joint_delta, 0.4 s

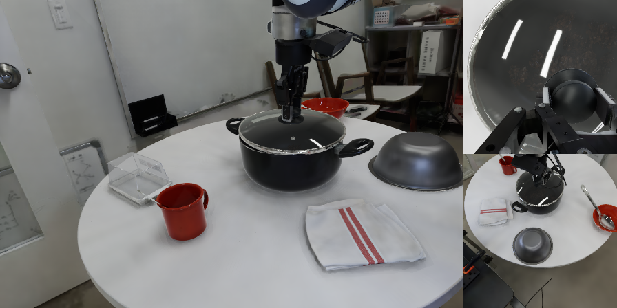R joints -11 33 6 -113 -7 151 -11, 629 -60 158, 7 -1 -100, -18 98 -2, 46. Camera 233 527 398, 65 -63 -42, -73 -68 -12

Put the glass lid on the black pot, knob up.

R502533501557502432499460
